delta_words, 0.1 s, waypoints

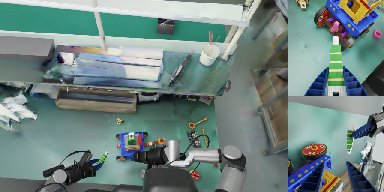R -55 1168 192, -75 66 1, -66 -75 -1, 42. L -233 1230 178, 62 67 42, 75 -34 -57, 27. Camera 1356, 2 89 45, 100 -2 0

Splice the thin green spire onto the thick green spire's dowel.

R left 4 down 2 near 1 tipaway 0 close 1 L right 104 up 23 near 3 tipaway 5 cw 7 tipright 14 close 16
